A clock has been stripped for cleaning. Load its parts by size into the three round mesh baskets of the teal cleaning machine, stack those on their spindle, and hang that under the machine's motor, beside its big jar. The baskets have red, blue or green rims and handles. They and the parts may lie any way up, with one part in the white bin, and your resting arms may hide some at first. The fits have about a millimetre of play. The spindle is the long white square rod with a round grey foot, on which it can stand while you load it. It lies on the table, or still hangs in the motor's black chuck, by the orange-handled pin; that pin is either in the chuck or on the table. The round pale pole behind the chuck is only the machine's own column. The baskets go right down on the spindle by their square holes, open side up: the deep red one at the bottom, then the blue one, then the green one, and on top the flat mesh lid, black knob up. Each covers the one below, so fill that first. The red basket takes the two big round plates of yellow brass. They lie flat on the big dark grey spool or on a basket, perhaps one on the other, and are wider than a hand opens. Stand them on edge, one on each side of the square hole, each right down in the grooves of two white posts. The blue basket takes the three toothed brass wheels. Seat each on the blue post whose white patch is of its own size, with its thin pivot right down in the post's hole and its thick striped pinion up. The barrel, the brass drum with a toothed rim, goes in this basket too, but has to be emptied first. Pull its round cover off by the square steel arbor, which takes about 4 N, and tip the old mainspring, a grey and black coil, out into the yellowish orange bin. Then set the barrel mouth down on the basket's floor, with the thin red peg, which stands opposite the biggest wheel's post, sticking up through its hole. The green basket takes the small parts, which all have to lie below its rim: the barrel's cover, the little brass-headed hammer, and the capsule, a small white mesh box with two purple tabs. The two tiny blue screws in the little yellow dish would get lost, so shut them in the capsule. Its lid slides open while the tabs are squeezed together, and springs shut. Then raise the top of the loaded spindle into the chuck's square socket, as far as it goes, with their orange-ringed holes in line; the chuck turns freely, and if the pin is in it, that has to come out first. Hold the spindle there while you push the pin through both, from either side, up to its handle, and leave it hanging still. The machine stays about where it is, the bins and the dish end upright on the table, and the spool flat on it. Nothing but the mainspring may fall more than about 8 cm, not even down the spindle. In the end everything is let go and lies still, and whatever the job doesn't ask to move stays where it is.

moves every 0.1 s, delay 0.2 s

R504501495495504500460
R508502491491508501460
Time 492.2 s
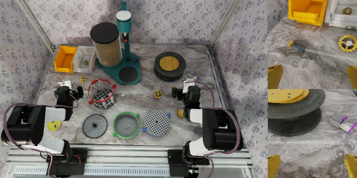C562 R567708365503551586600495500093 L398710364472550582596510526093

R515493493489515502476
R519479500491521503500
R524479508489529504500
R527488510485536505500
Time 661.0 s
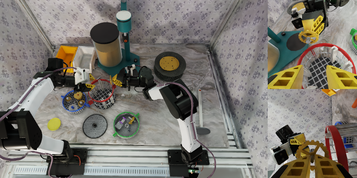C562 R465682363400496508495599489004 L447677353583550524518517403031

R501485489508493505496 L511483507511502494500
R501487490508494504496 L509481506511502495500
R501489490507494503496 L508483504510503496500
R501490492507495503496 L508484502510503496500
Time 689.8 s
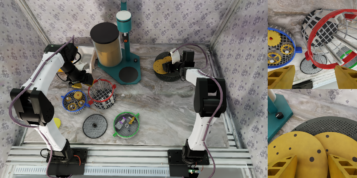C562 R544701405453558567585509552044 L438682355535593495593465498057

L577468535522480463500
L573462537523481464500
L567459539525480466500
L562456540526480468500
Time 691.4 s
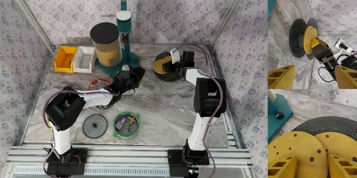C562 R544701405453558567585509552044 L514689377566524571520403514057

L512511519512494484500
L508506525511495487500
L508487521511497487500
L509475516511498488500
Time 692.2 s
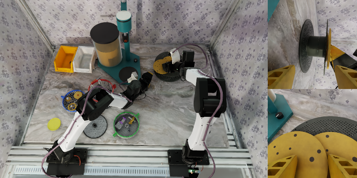C562 R544701405453558567585509552044 L521708384561518577513402513056

L501474505509499491500
L501473505509499491500
L501474505508499491500
L501475504508500492500
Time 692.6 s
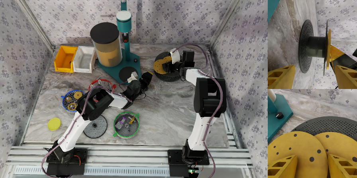C562 R544701405453558567585509552044 L521708385561517577512401512056

L501478502507500493500
L501482501506500494500
L501487500504500496500
L501492500502500497500
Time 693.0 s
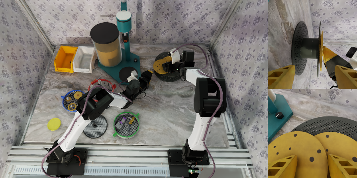C562 R544701405453558567585509552044 L521704386561510578507401507056

L501497499
hold
hold
L501502499
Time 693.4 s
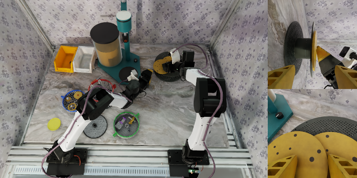C562 R544701405453558567585509552044 L521702386562506579504400505056

L501502499
L501502499
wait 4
R500505497496497502500
R501511494492495503500
R501511493490493504500
R501511493488492506500
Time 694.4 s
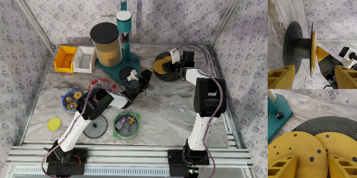C562 R544701405453559566585509552044 L521702386561506579504400505056

R502511493487493507500
R504511494487494507500
R506510494487495506500
R508508495488495505500
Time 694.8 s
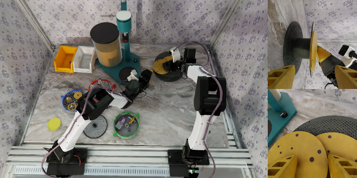C562 R544701405446561558581517557044 L521702386561506579504400505056

R510496494490496504500
R512483493492496504500
R512472492495495503500
R510460494499493503500
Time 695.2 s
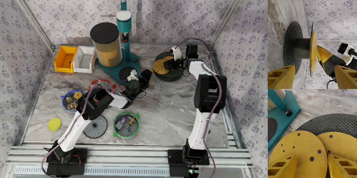C562 R545700404442564550577526558044 L521702386561506579504400505056

R504461506505490502500
R499463518509488501500
R495470524512488501500
R491474523513489501500
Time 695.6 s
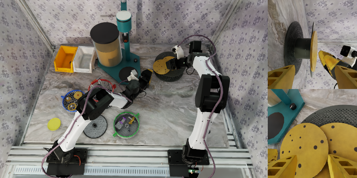C562 R546696402439568541574531560044 L521702386561507579504400505056

R492481516512492502500
R495484513512494502500
R495482513512495502500
R495481513512496502500
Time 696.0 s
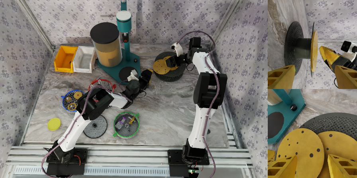C562 R546697405438569538571530563044 L521702386561507579504400506056

R495480513512496503500
R496480513512496503500
R496480513512496503500
R496480513512496503500
R497481513512497502500
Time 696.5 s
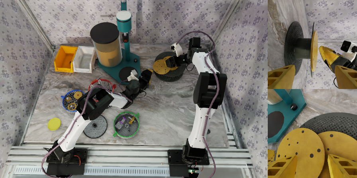C562 R546697404437568537571530564044 L521702386561507579504400506056

R498483512510498501500
R500486510508499501500
R501488507506500500500
R501490505504500500500
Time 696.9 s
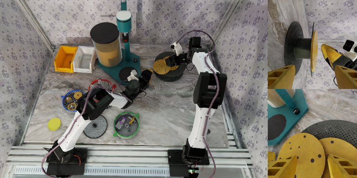C562 R544695406435564540568527568044 L521702386561507579504400506056

R502493503
R502494501
R502494501
R501494501
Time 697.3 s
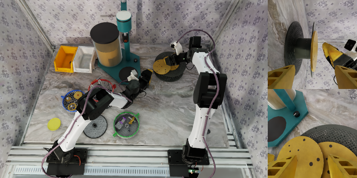C562 R544694407434563541568525569044 L521702386561507579504400506056

R501494501
R501495500
R501496500
R500497499
R500497499
R500497499
R500497499
R500498499
R500498499
R500498499
R502500504500503498500
R503503508500506497500
R499506511501506497500
R494509514502505497500
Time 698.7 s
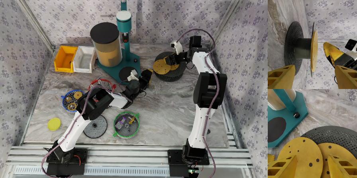C562 R545693408435563542568525569044 L521702386561507579504400506056

R491516512501503497500
R490523509500502498500
R496529504499501499500
R502534501
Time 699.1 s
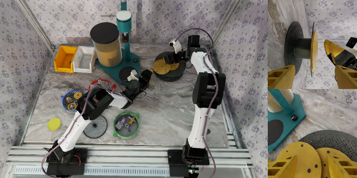C562 R542693410436563545570521569044 L521702386561507579504400506056

R503537497496500500500
R501535495495500501500
R500530497496500501500
R499530497496500501500
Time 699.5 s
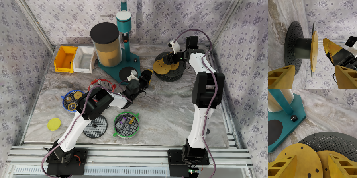C562 R542695411436562546569520569044 L521702386561507579504400506056

R499528497496500501500
R499527497496500501500
R499526497496500501500
R499525497495500501500
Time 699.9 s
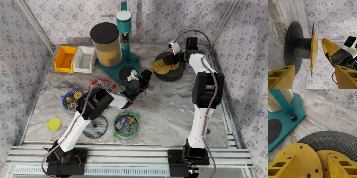C562 R542696411436562546569520569044 L521702386561507579504400506056

R499523497495500501500
R499519499496500501500
R500516498497500501500
R500509499
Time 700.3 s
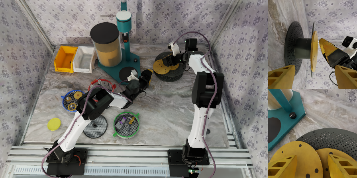C562 R541699410436562545569521569044 L521702386561507579504400506056

R500504499
R500504498
R501504498
R501504498
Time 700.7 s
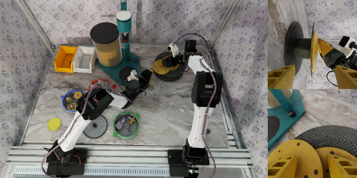C562 R541701410435562545569522569044 L521702386561507579504400506056

R500504498
R500504498
R501504498
R501504498
R500504498
R501504498
R501504498
R500504498
R501504498
R501503498
R501503498
R496496498500501499500
R492488498501501499500
R490488493
R490488489501500499500
R490490486
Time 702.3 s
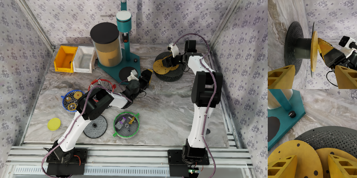C562 R541701410435561546569522569044 L521702386561507579504400506057

R491491486
R493492487499500498500
R494493488
R494496488497500498500
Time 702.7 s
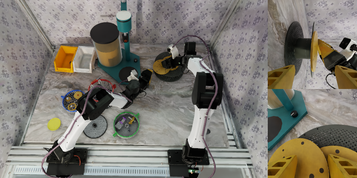C562 R540701408435560547569521570044 L521702386561507579504400506057

R494498487496500498500
R494500487495500498500
R494500487495500498500
R494500487495500498500
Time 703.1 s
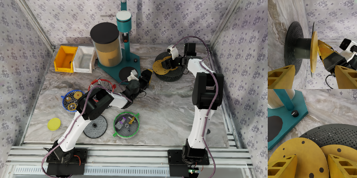C562 R540701407435560547569520570044 L521702386561507579504400506057

R494500487495500498500
R494499487494500498500
R494499487494500498500
R500500500500500500500
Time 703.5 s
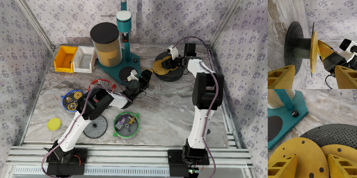C562 R540701407435559547569520570044 L521702386561507579504400506057

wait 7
L501503504500498502500
L502506508499495503500
L504506515499495503500
L505506520499495503500
L510506517499499502500
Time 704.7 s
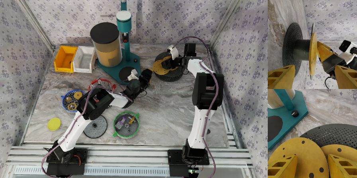C562 R540701407435559547569520570044 L522701388559506580504400505057

L513506513499502502500
L510506508499502502500
L506506506499502502500
L502506503499502502500
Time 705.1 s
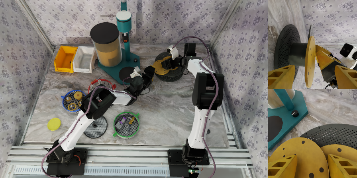C562 R540701407435559547569520570044 L526701393559505581503400504057

L501506502499502502500
L500506501499502502500
L500505501499502502500
L500505501499502502500
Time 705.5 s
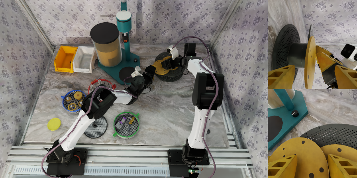C562 R540701407435559547569520570044 L527701393559505581503400504057

L500505501499502502500
L500504501
L500503501
hold
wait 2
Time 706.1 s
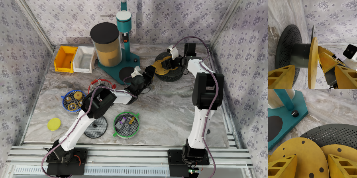C562 R540701407435559547569520570044 L526703394560507580504400505057

hold
hold
L500497499500500500460
L499495499500500500460
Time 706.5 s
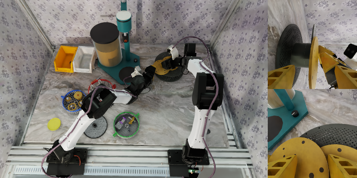C562 R540701407435559547569520570044 L527703394560507580505400505057

L500494499500500500463
L501492500500500500483
L500491500
L500492500
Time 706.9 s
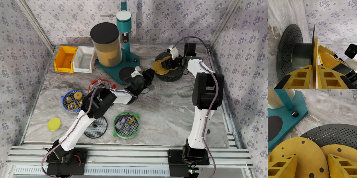C562 R540701407435559547569520570044 L527703394560507580505400505005

L500492500
L500492500
L500492499
L500492500
L500492500
L500492500
L500492500
L500493500
L500493500
L500493499
L500494499
L500494500
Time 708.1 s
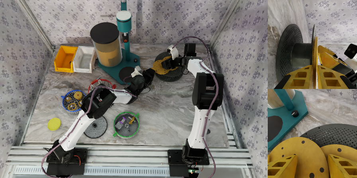C562 R540701407435559547569520570044 L527703394560508580506400506005

L500495500
L500495499
L500495500
L500495500
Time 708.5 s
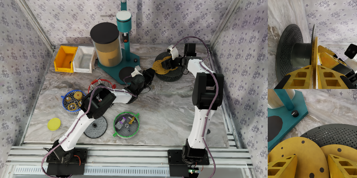C562 R540701407435559547569520570044 L527702394560509580506400506005

L500495500
L500496500
L500496499
L500497499
L500498500
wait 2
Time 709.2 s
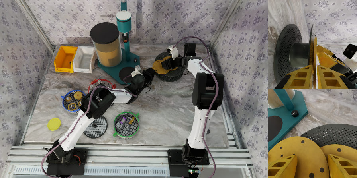C562 R540701407435559547569520570044 L527701394560508580506400506004

hold
R502506498496499499500 L500499500
R504512496493499499500
R508512498491499498500 L500498500
R512512500490500498500 L500498500501499499497
R513507501491500499500 L499494497502499498497
R513501503492499499500 L497491493503498497497
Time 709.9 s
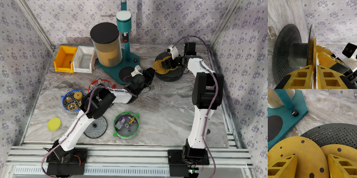C562 R540701407435562544569523569044 L527701394560508580505400506004

R517482505497500500500 L495489488502498498497
R523463507501502500500 L493487485500497500497
R541458509506506499500 L490488484496497506497
R556453516512509499500 L488490482493497511497
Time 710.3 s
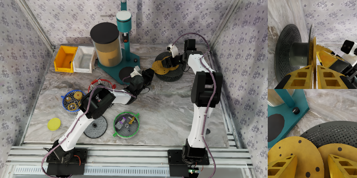C562 R541700406435566537568530566044 L525701392560508580505400506004

R569458519514511498500 L476484484489497517497
R575460520515512497500 L464480485487496520497
R559459520516509497500 L453474481484495523497
R541459519517505496500 L447473477483496525497
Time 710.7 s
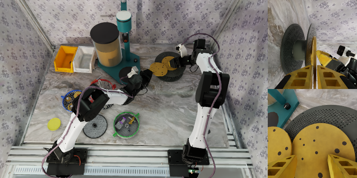C562 R558700405439568541576534555044 L520695386558521578517402514004

R522460519517501496500 L443470478483495526497
R514460519517499496500 L442470479483494527497
R511460519517499496500 L443479476482495528497
R510460519517499496500 L444482475481495529497
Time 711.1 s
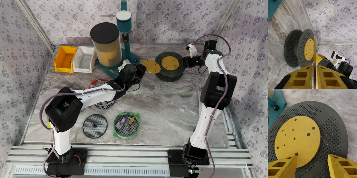C562 R566699405442568545579534551044 L506675379551538577533409524004

R509460519517499496500 L442480473481495529497
R510460519517499496500 L440478472481495529497
R509462518516499496500 L434482468481495531497
R508466515515499497500 L429486465480495533497
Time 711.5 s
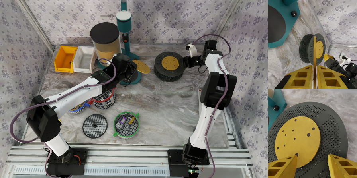C562 R566698406442568546579533551044 L493664373540559570551422536004

R507474510511499498500 L419498460478494538497
R505483506507499499500 L412507457476494541497
R502493503503499500500 L408518456474494543497
L407523457473494544497
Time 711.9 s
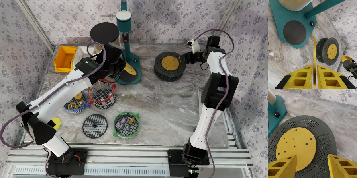C562 R569690410444564553580523555044 L476656365521577561567443548004

R497503499 L415529461474495541497
R498503499 L424532464475496538497
R498503499 L440533471478496531497
R498503499 L452534476481496526497
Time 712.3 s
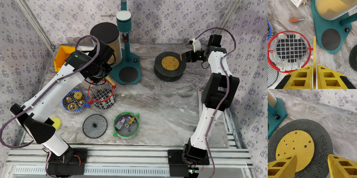C562 R569689410444563554579523556044 L454661356493589544577477559004

R499503499 L468530480484497518497
R499503499 L480524484487498513497
R499503499 L484517487489499510497
R499503499 L485515489490499510497
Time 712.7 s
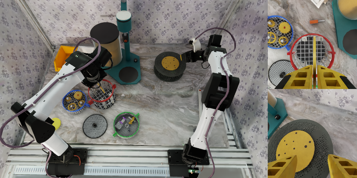C562 R569689410444563554579523556044 L448667353482592535578491562004

R499503499 L485515489490499510497
R499503499 L485514489490499510497
R499504499 L485514489490498510497
R499504499 L485514488490498510497
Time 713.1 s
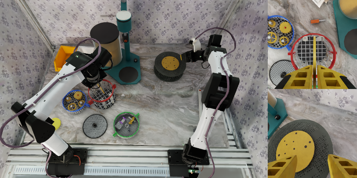C562 R569689410444563554579523556044 L447668353482592535578492562004

R499504499 L487514489491498509497
R499504499 L489511491493499508497
R499504499 L491507494495499506497
R499504499 L493502496498499504497
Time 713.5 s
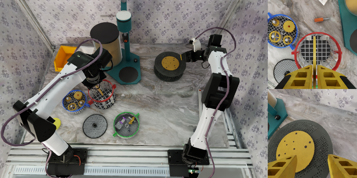C562 R569689410444563554579523556044 L446671351478593529578499562004

R500504499 L495500498
R500503500 L498499500
R500503500
R500503500
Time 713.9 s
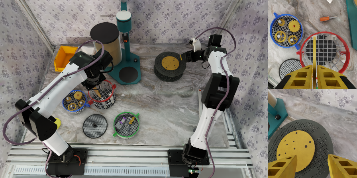C562 R569689410444563554579523556044 L444671350474593527578504562004

R500503500
R500503500
R500503500
R500503500
R500503500
R500503500
R500503500
R500502500
R501502500
R500502500
R500502500
R500502500 L502501499499500497497
L504503498497501495497
L502504498497500495497
L502506498496500496497
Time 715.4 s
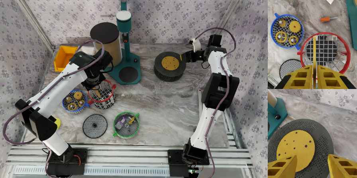C562 R569689410444563553579523556044 L443671350474593527578504563004

L503505498497501496497
L504504498497502496497
L505504498498502496497
L506503498498502496497
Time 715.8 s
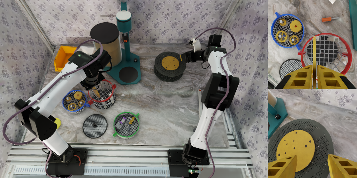C562 R569689410444563553579523556044 L442672350474593525577504564004

L506502499498502497497
L506501499499502496497
L505501500499502497497
L504500500
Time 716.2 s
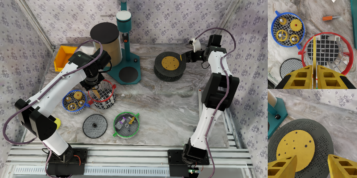C562 R569689410444563553579523556044 L443673349475594524577504564004

L503500501
L502499501
L502499501
L502500502501500499497
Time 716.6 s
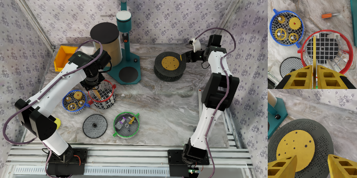C562 R569689410444563553579523556044 L443673349477595523578504563004

L503501502502501498497
L502503502
L501505500500500499497
L501502499
hold
